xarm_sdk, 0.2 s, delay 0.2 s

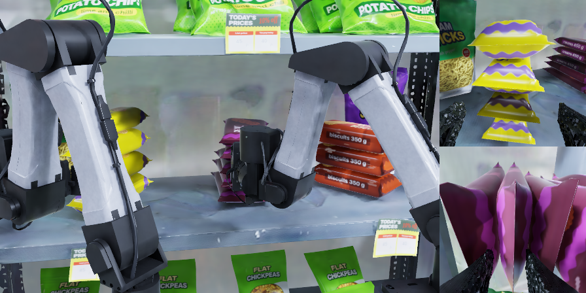R 434 -4 120, 100 -8 1, 1 1 -100, 34. L 355 354 140, 90 -44 0, -44 -90 1, 93. Camera -570 212 396, 96 -16 -24, -16 -99 0
right.set_servo_cartesian([433.8, -3.8, 120.1, -89.6, 0.7, -94.3])
right.set_gripper_position(307)
left.set_servo_cartesian([355.5, 353.9, 140.3, 117.7, -89.5, 36.3])
left.set_gripper_position(840)

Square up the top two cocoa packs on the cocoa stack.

right.set_servo_cartesian([398.0, -14.8, 132.7, -90.2, 0.0, -96.6])
right.set_gripper_position(402)
left.set_servo_cartesian([355.5, 354.0, 140.6, 118.6, -89.5, 35.3])
left.set_gripper_position(850)
